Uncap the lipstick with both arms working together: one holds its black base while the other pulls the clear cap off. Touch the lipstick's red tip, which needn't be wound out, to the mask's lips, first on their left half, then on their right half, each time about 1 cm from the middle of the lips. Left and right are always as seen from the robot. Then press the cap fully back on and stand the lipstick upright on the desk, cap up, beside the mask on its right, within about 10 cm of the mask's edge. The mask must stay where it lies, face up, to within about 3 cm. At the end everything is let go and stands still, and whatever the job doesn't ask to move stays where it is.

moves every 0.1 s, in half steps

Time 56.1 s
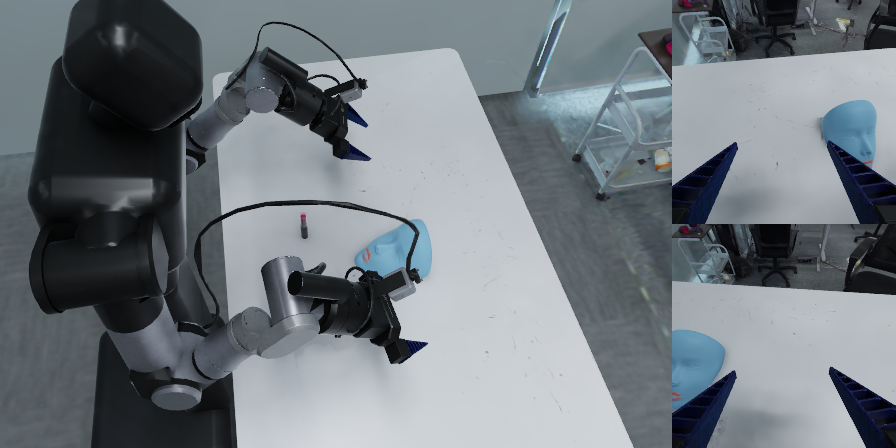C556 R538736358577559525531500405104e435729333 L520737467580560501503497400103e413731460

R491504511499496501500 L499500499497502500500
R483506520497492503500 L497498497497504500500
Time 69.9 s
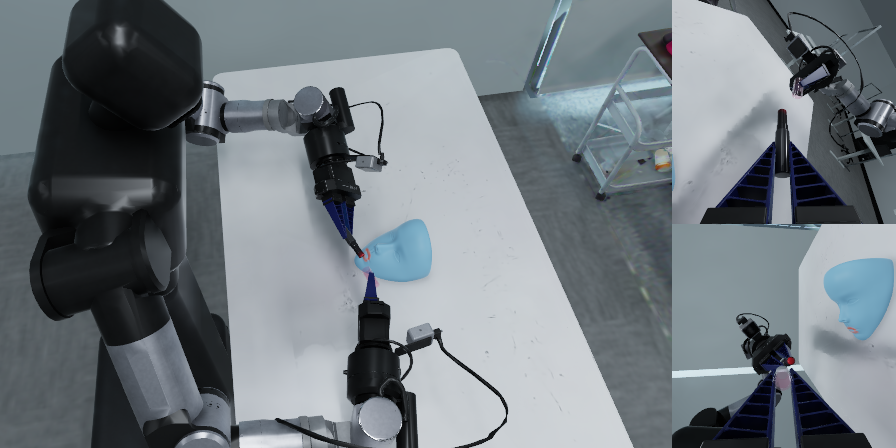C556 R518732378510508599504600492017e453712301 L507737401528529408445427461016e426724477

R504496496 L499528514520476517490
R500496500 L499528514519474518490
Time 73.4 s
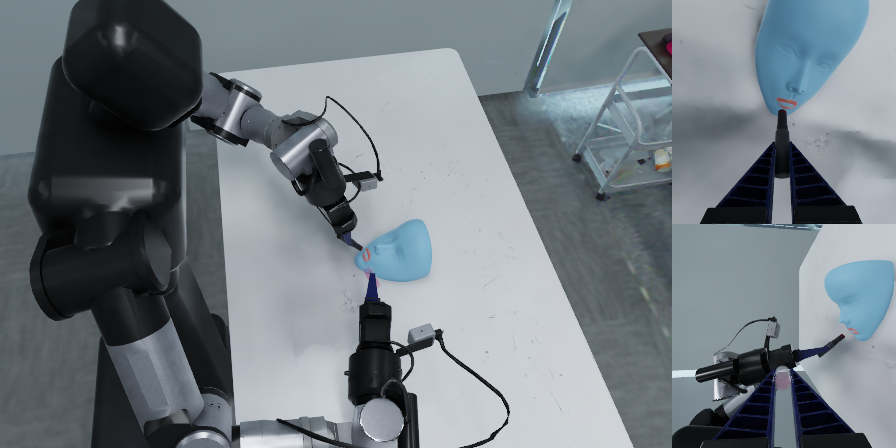C556 R518731378510507599504600492017e453711301 L508765418533594490546475415016e445718471

L506506503e512484519
L506506503e515482522
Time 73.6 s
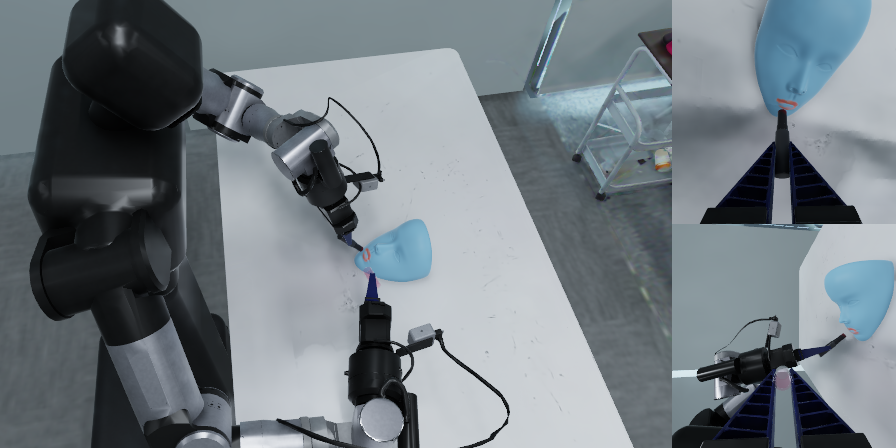C556 R518731378510507599504600492017e453711301 L509766418533594490546475415016e446716473

L510506505
L507506502
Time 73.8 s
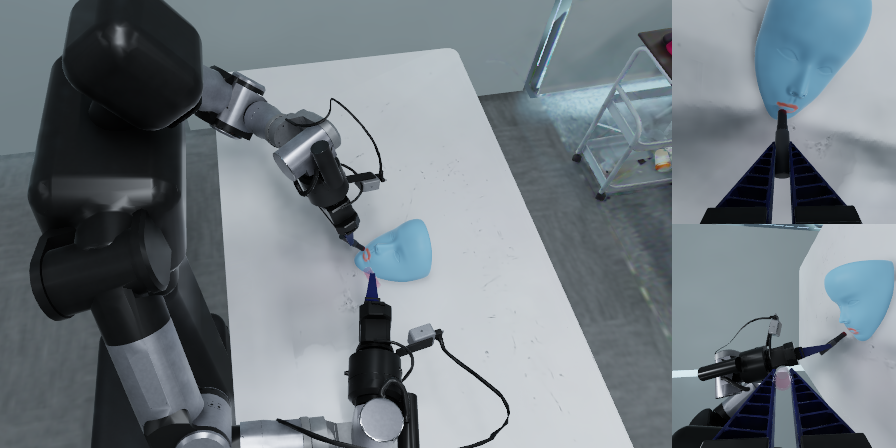C556 R518731378510507599504600492017e453711301 L509767419533594490546475415016e447715474

L506506503
L504506502
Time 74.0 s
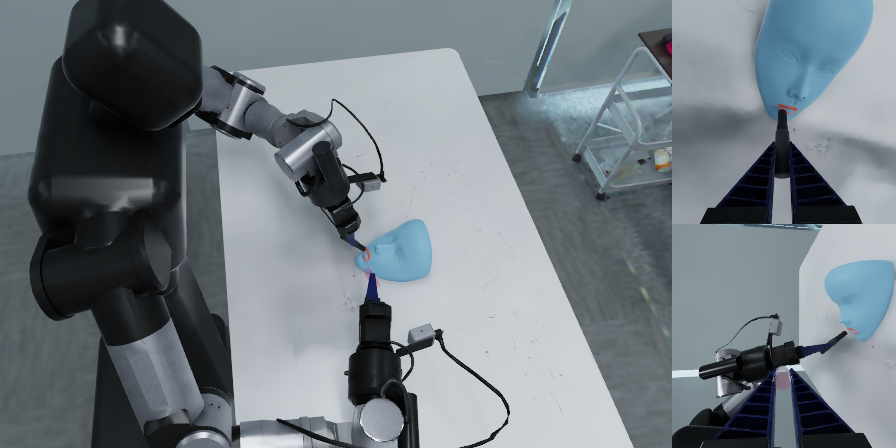C556 R518731378510507599504600492017e453711301 L510767419533594490546475415016e447715474

L504506502e509488513
L504506502e511484515
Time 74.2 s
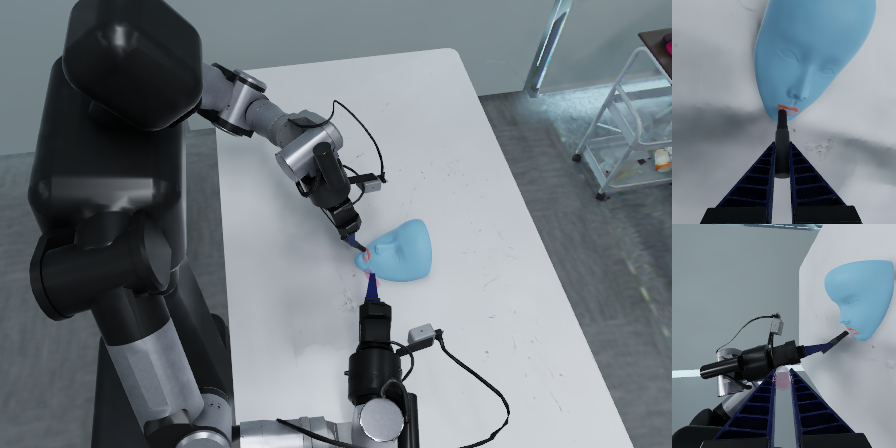C556 R518731378510507599504600492017e453711301 L510768419533594490546475415016e448714475

L506506503
L506506500
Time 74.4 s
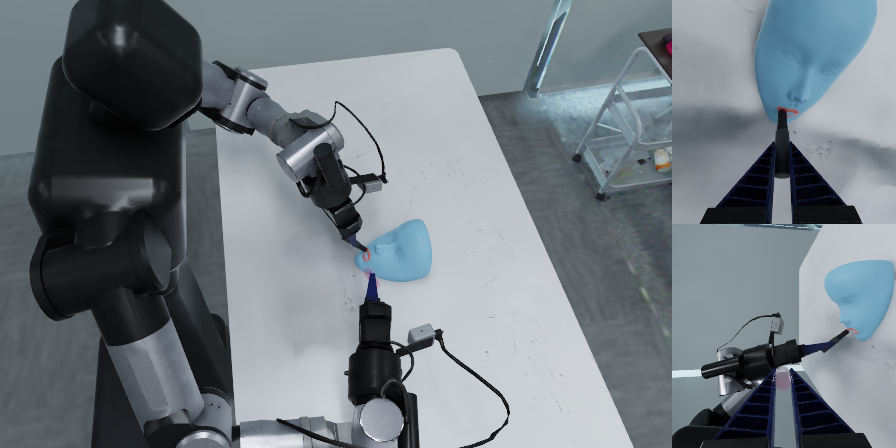C556 R518731378510507599504600492017e453711301 L511768419533594490546475415016e448713475

L506506500
L500500500
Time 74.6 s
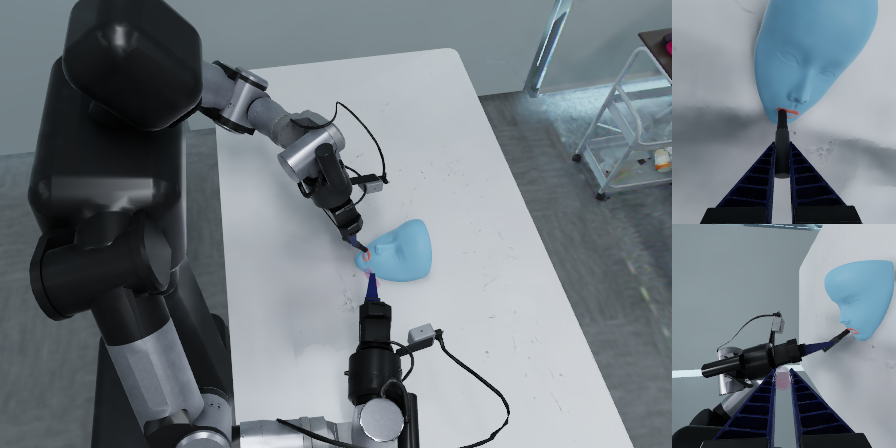C556 R518731378510507599504600492017e453711301 L511769419533594490546475415016e448713475

L500500500
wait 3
L496494496
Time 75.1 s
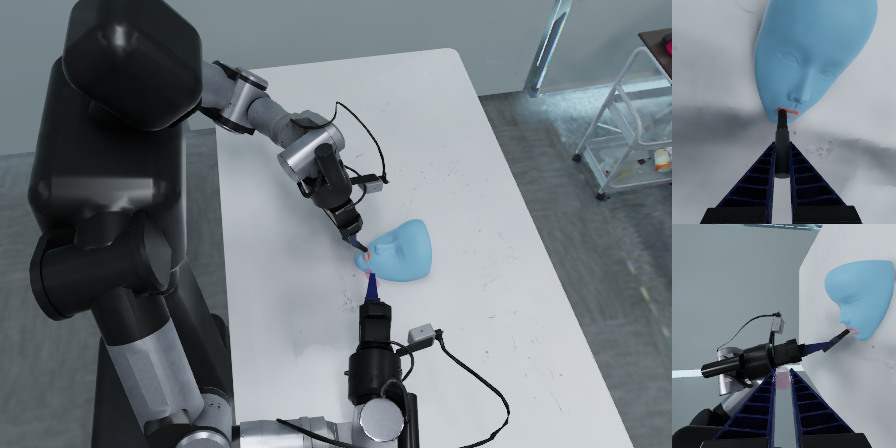C556 R518731378510507599504600492017e453711301 L511768419533594491546475415016e448713475

L492486491
L494488484
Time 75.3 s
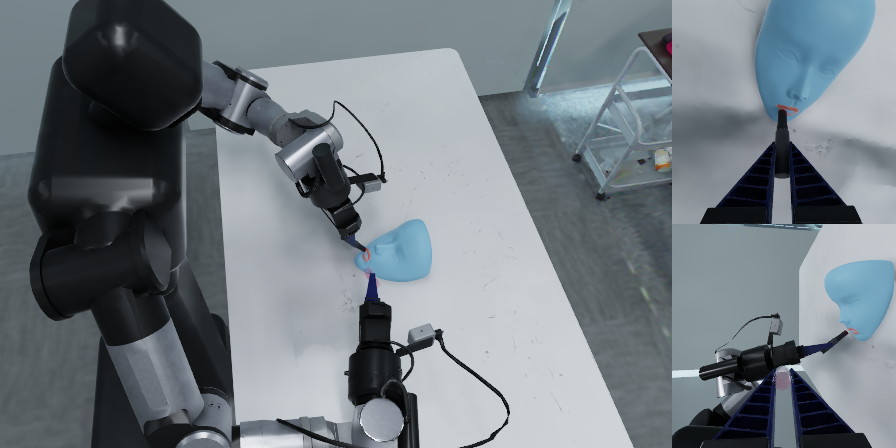C556 R518731378510507599504600492017e453711301 L510767418533594491546475415016e449713475

L499494482
L501498486e514488501
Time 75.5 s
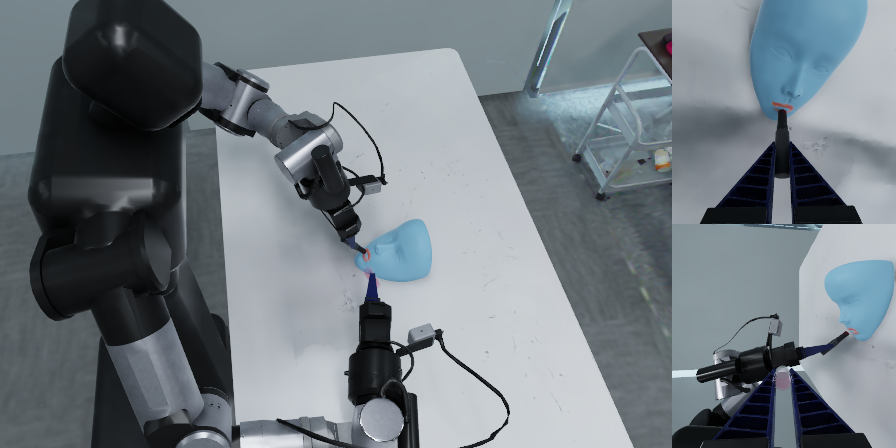C556 R518731378510507599504600492017e453711301 L510767416533594490546475415016e450713474

L501498489e514486503
L505498490
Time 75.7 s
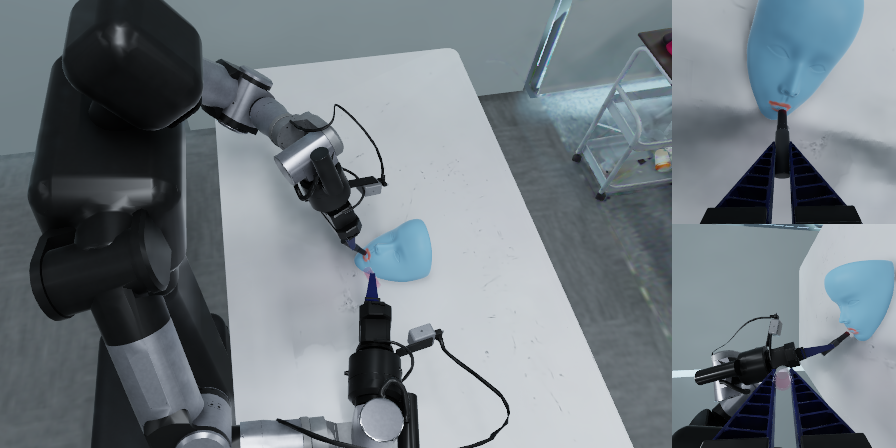C556 R518731378510507599504600492017e453711301 L510767416533594491546475415016e451712474

L503500489
L502502487
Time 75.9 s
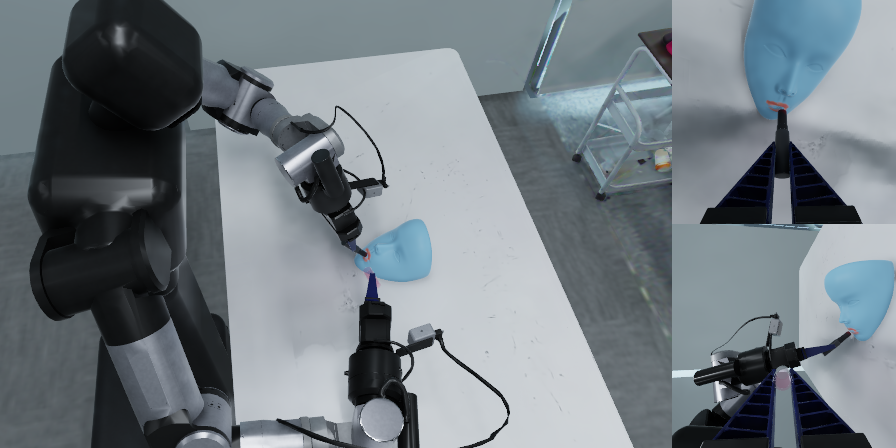C556 R518731378510507599504600492017e453711301 L511767415533594491546475415016e451712473

L502502493
L502500496e504494504
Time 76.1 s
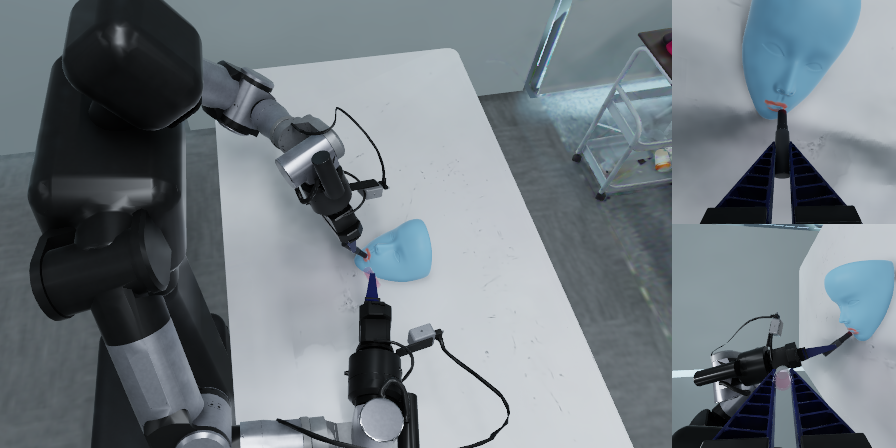C556 R518731378510507599504600492017e453711301 L511767414533594490546475415016e452712473

Le505492506
hold
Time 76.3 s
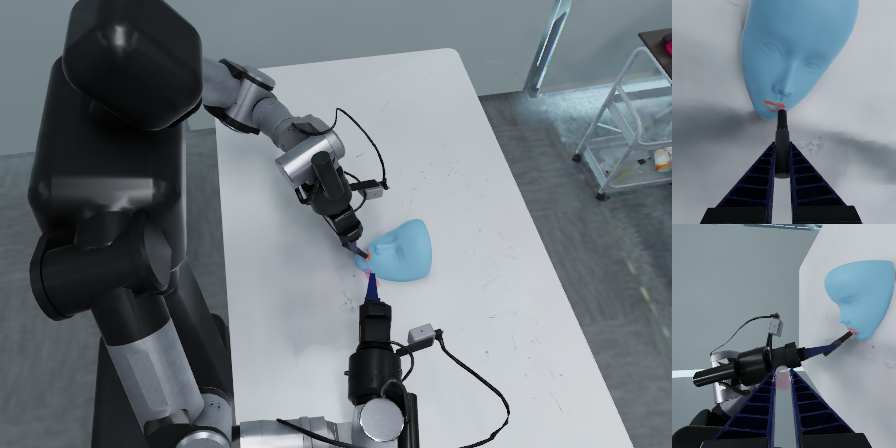C556 R518731378510507599504600492017e453711301 L511767414533594490546475415016e452711473

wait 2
L500502500
L503504500
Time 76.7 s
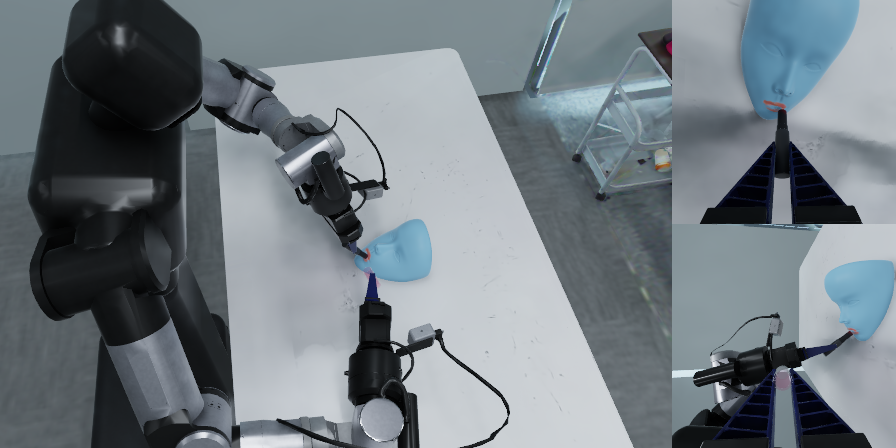C556 R518731378510507599504600492017e453711301 L511767414533594490546475415016e452711474

L504504502
L503506500
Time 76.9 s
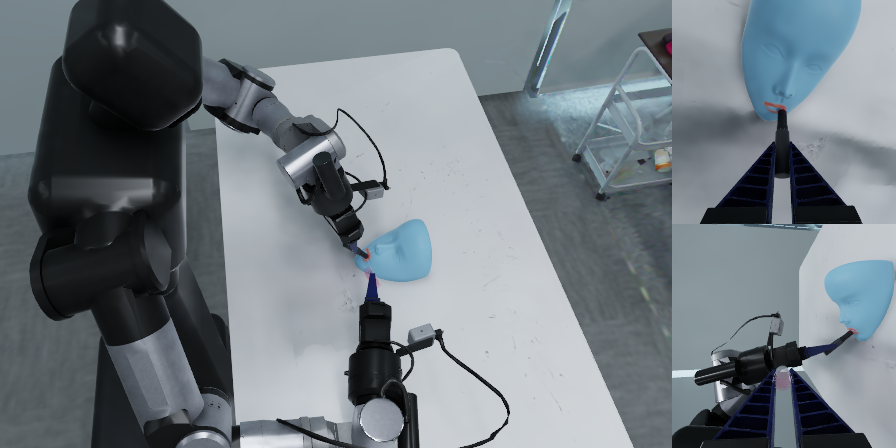C556 R518731378510507599504600492017e453711301 L511768414533594490546475415016e452711474

L504506499
L504506499e505492506
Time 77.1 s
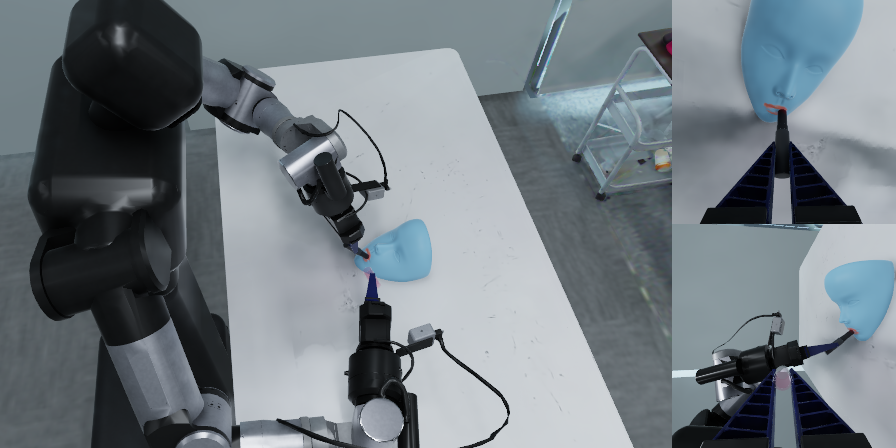C556 R518731378510507599504600492017e453711301 L512768414533594491546475415016e453711474

L504504499e507490507
L500500500
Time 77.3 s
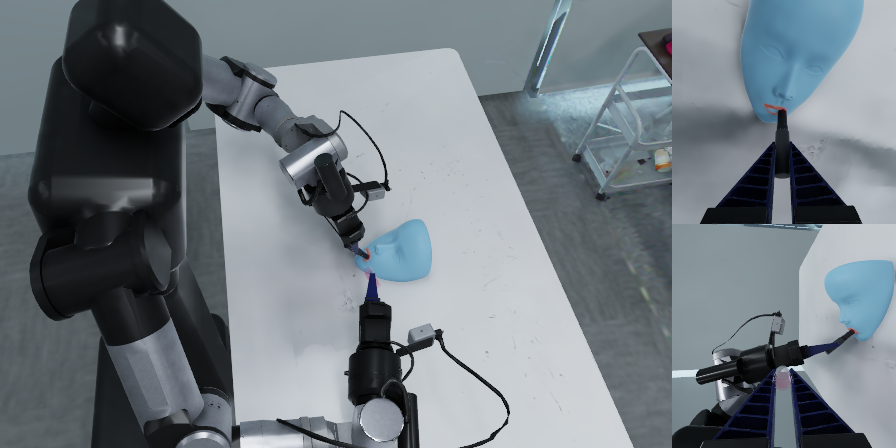C556 R518731378510507599504600492017e453711301 L512769414533594491546475415016e453710474

hold
hold
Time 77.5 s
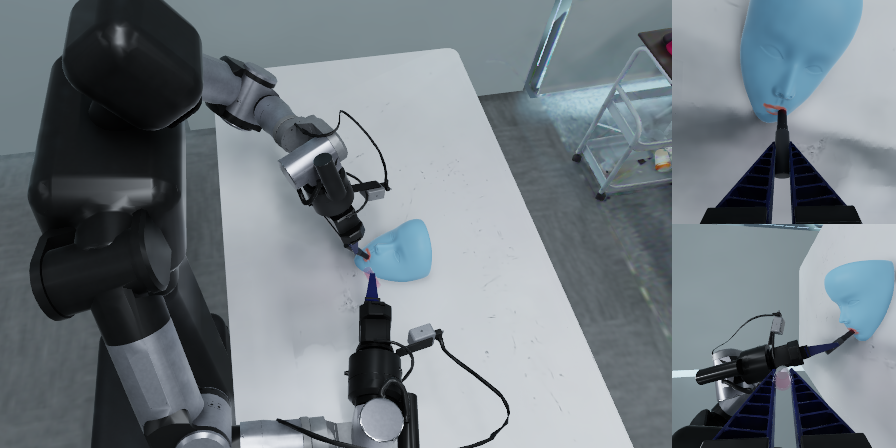C556 R518731378510507599504600492017e453711301 L512768414533594490546475415016e453710474

hold
hold
L497496500
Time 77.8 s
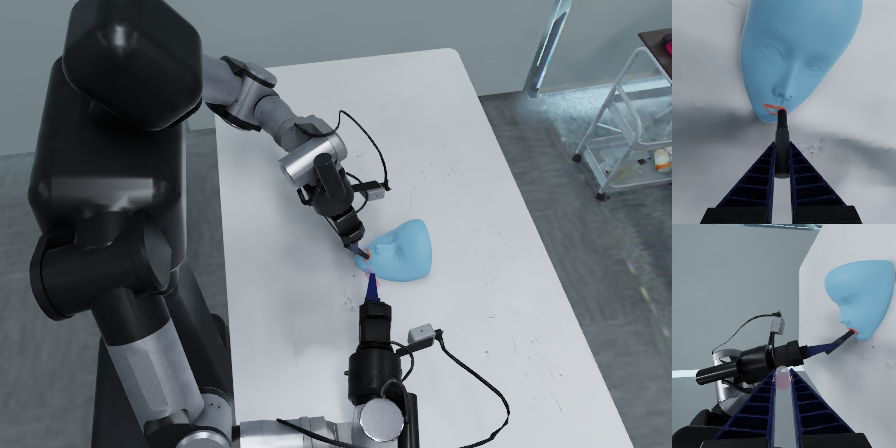C556 R518731378510507599504600492017e453711301 L512768414533594490546475415016e453710474

L493490498
L490480495496506496490
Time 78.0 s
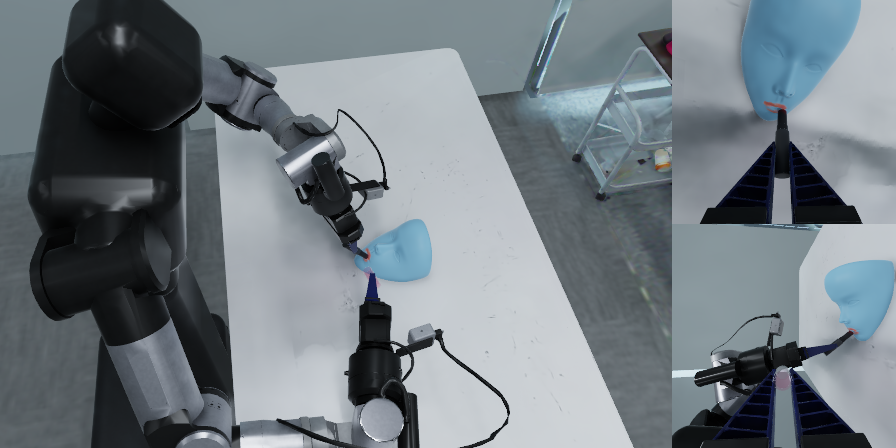C556 R518731378510507599504600492017e453711301 L511767414534594490545474414016e453710475

L488470492489512491490
L491470490485520487490
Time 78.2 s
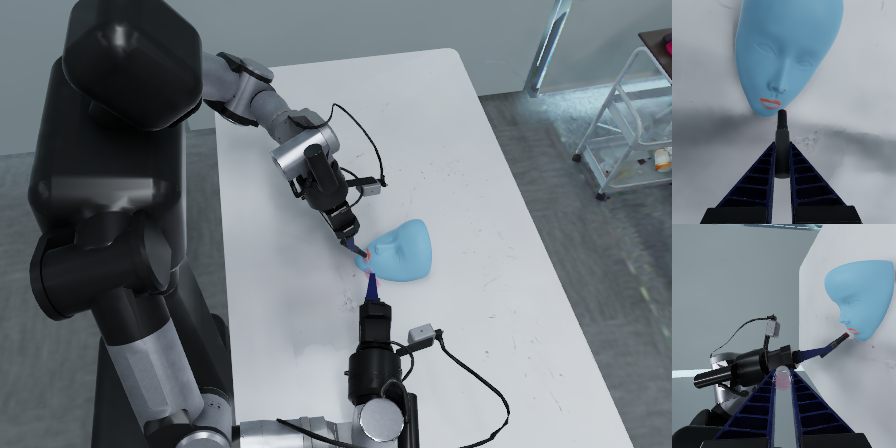C556 R518731378510507599504600492017e453711301 L510764413537592484539469413016e451710479

L495472486481524482490
L496472487478524482490
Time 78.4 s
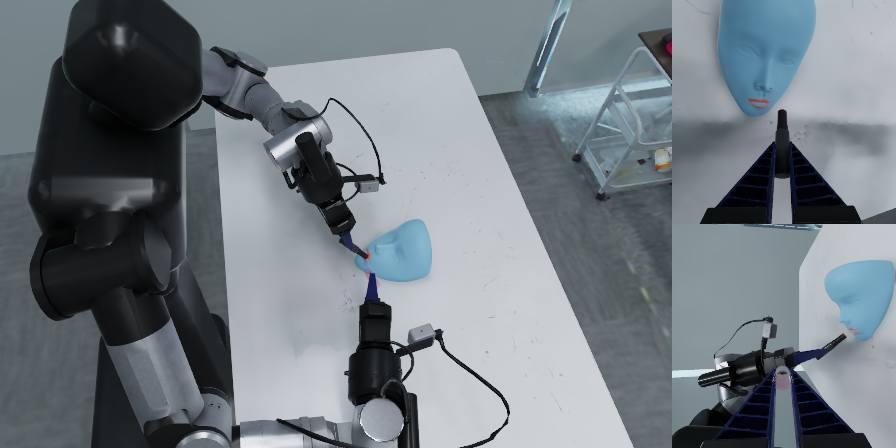C556 R518731378510507599504600492017e453711301 L510761411541587473528460413016e447709484

L496472490480524483490
L499472490481524482490
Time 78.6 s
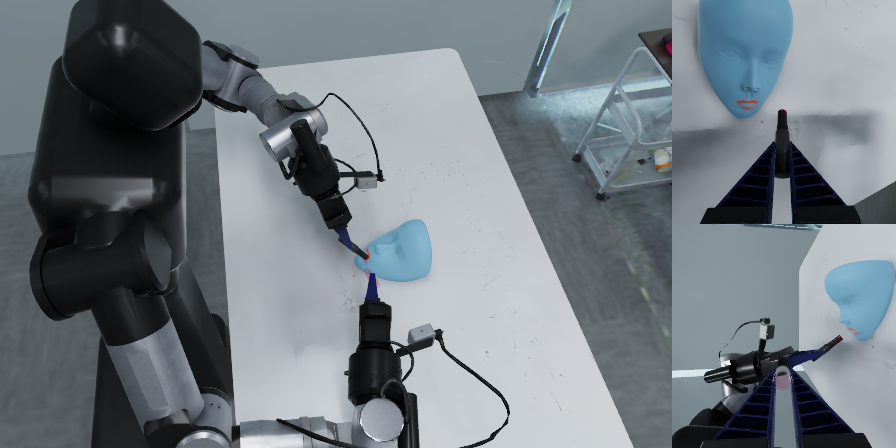C556 R518731378510507599504600492017e453711301 L510758410543582463517452414016e443709489

L498472489480524481490
L496472490478524482490
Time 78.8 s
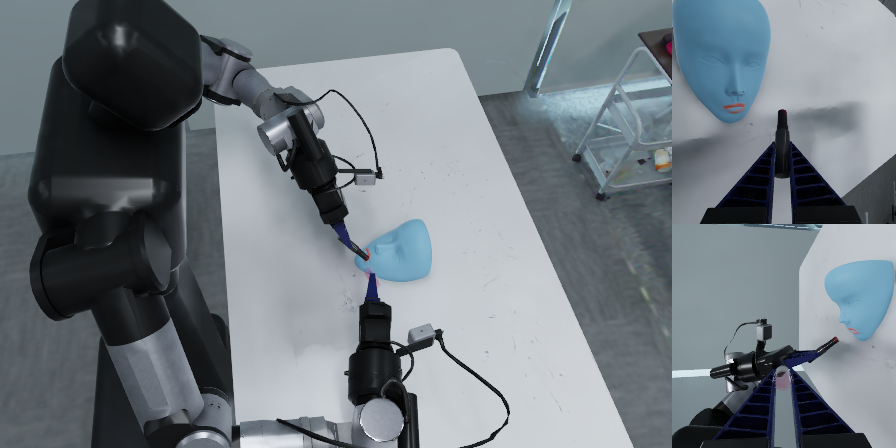C556 R518731378510507599504600492017e453711301 L509755408545576452505445417016e439708493

L496472490480524483490
L500474492481522482490
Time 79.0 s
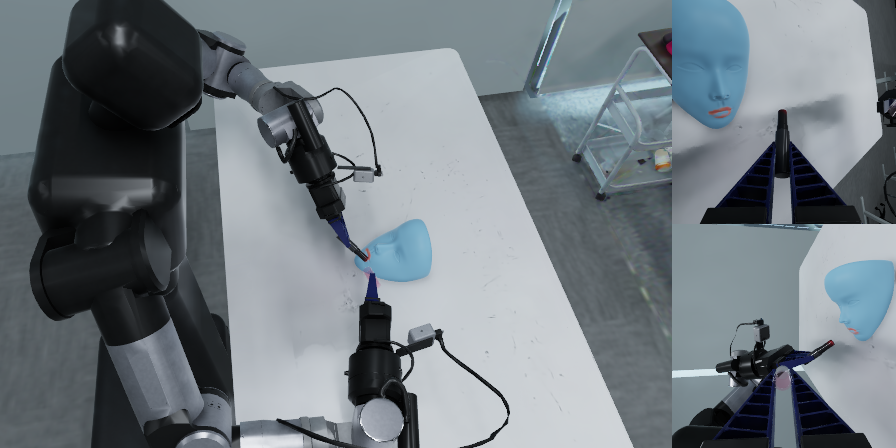C556 R518731378510507599504600492017e453711301 L509751407545568442493438422016e436706496

L500474492481522482490
L499476493480522483490
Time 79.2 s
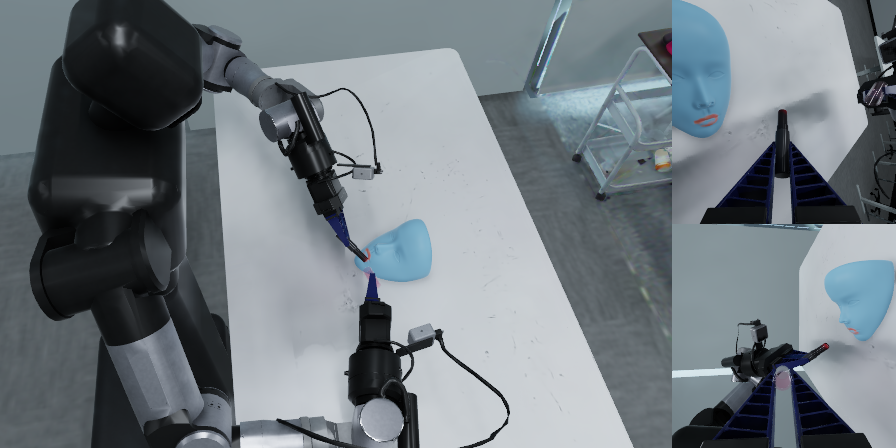C556 R518731378510507599504600492017e453711301 L508748405543561433482433428016e434705499

L502474493481522482490
R499500501 L500478494481522482490
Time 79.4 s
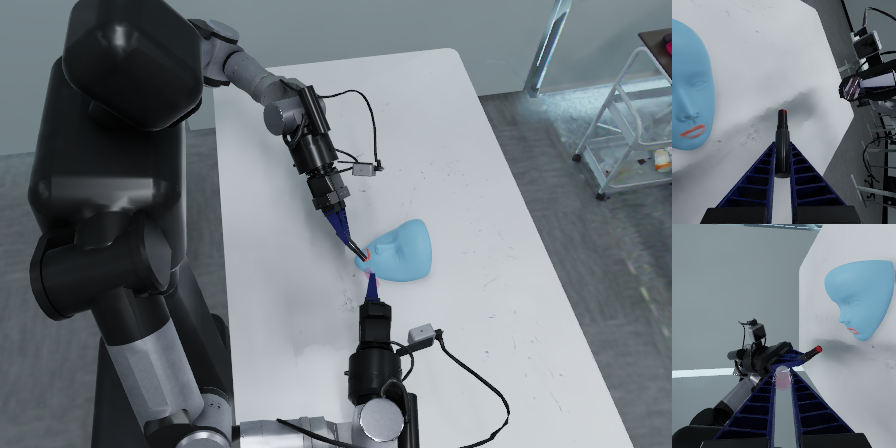C556 R518731378510507599504600492017e453711301 L508745404541552425470430435016e433703501

R498500504 L499476493481524482490
R495502510 L500478494481522485490
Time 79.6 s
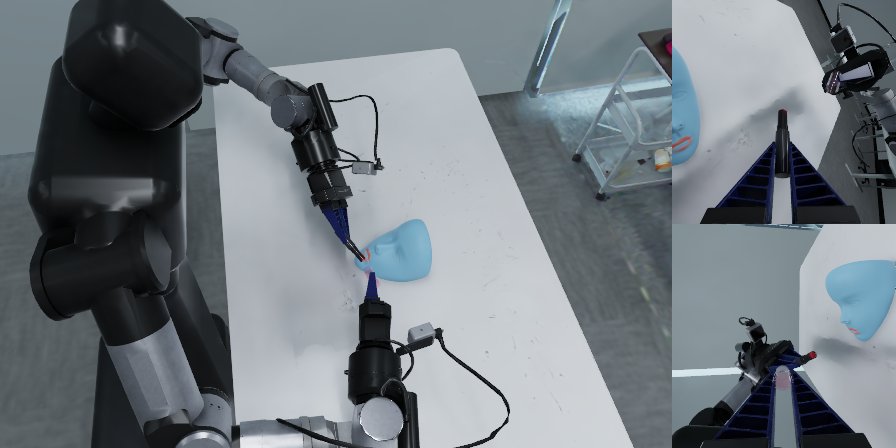C556 R518731378510507599504600492017e453711301 L507742402536544418460428444016e432703501

R494504514 L505476493480522483490
R489506518 L503476492480520483490
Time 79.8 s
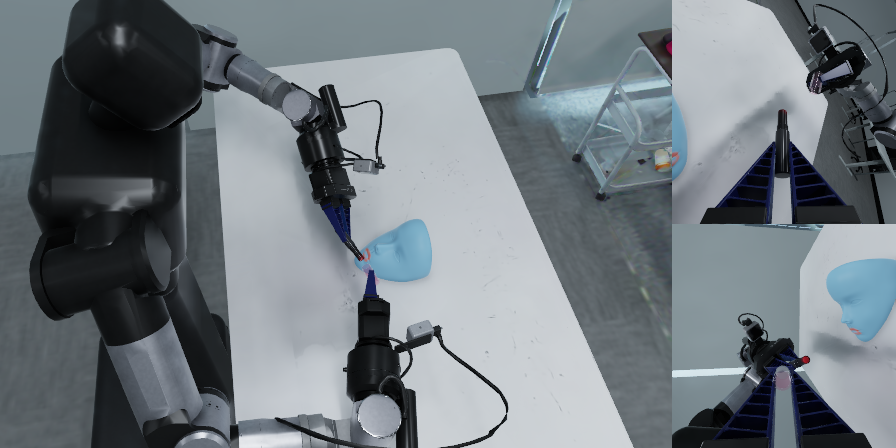C556 R517731380510507599504600492017e452712301 L507740401531535412450427453016e432706499

R491506517 L503478494482516486490
R491504514 L502484496488512490490
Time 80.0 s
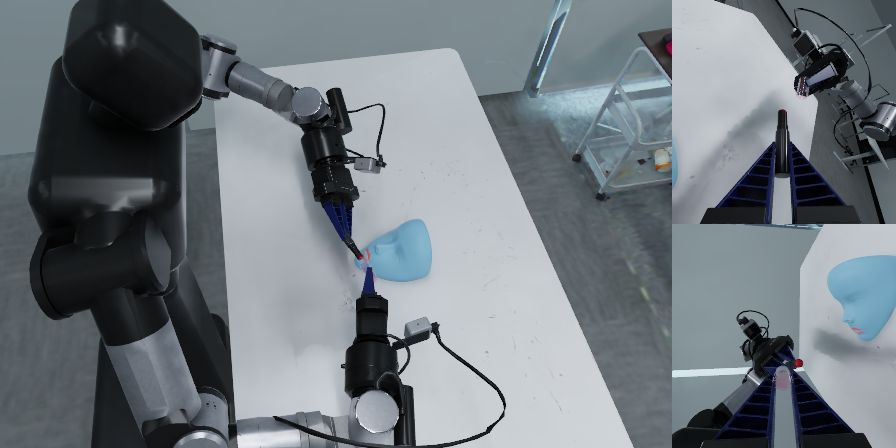C556 R517731381510507599504600492017e452712302 L507737401527529408444427460016e432709496

R494504511 L502488496490510492490
R494504511 L502488496490510492490
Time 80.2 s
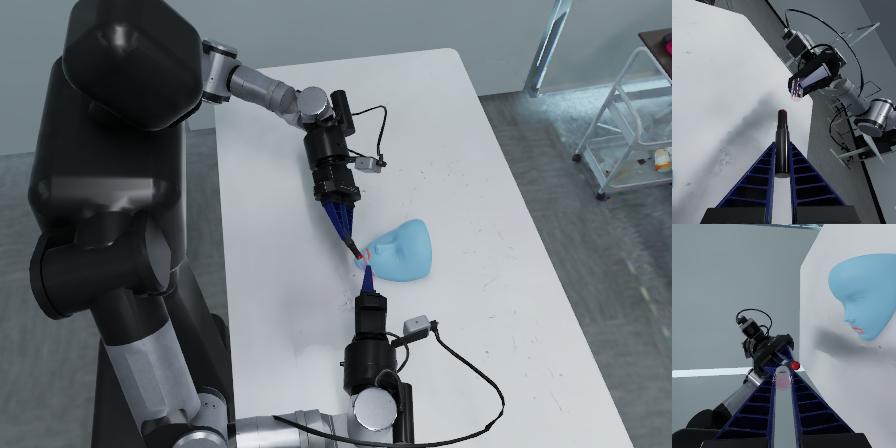C556 R516731382510507599504600492017e451713302 L507736400524525406440428465016e432710494

R495504510 L502488496490510492490
R495504510 L503486494492510494490
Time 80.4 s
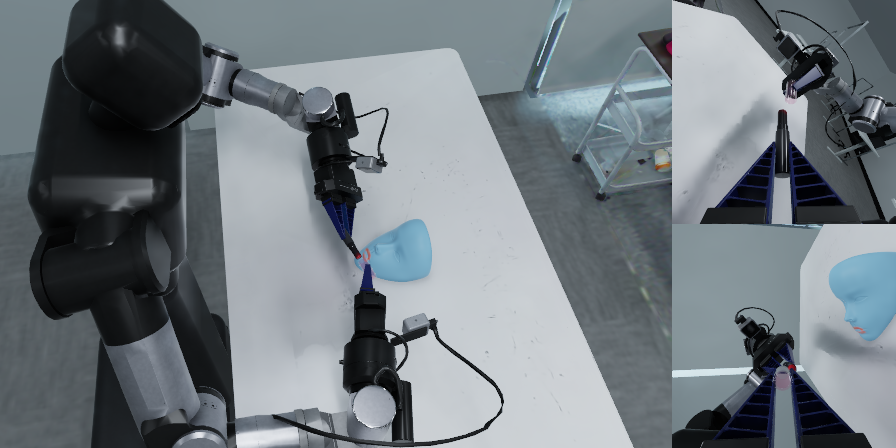C556 R516731383510507599504600492017e451713302 L507735400521521405437428470016e433711492

R495504507 L503490497493506495490
R495504507 L503490497495506494490
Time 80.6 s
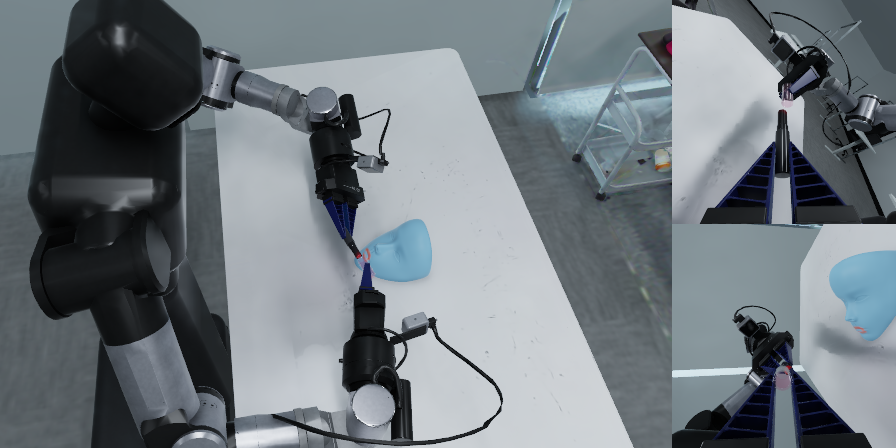C556 R516731383510507599504600492017e451713302 L507734399519519404435429473016e434712491

R495504507 L500490494493508495490
R497504506 L502490496494504497490
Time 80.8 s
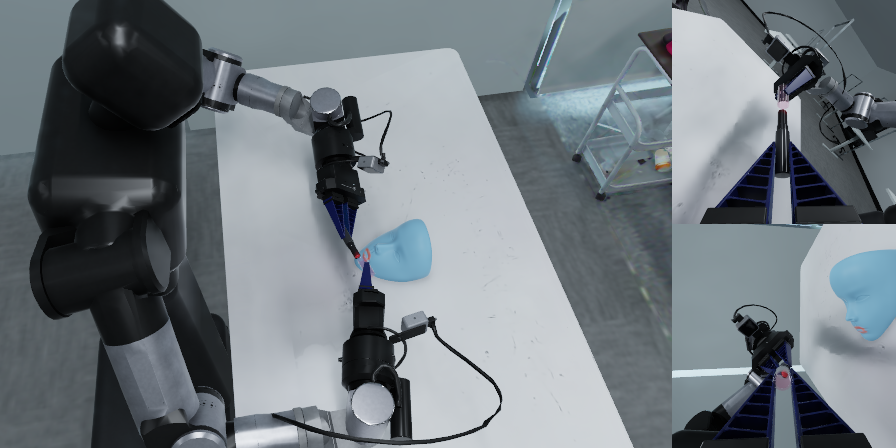C556 R516731384510507599504600493017e451713302 L507734399517517403434429476016e435712490

R497504503 L503496500
R499504501
